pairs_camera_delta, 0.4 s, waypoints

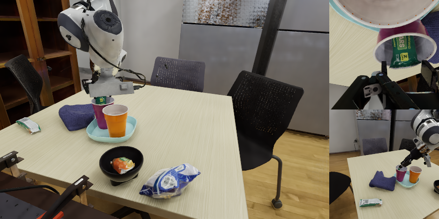R -246 -58 743, -31 46 83, -89 15 -42, 55. Camera 421, 5 -90 -43

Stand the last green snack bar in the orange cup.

position x=+3 y=-7 z=-8 rotation rx=+0.1 ry=+0.1 rz=-0.2 grip=+1
